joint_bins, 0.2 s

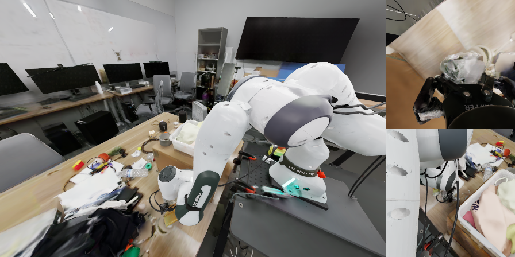R joints 44 60 -5 -105 14 163 63, 458 348 68, -2 0 -100, 58 82 -1, 84. Camera 272 515 789, 39 -72 -58, -87 -49 2

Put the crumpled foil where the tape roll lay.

127 137 127 145 128 121 128 113
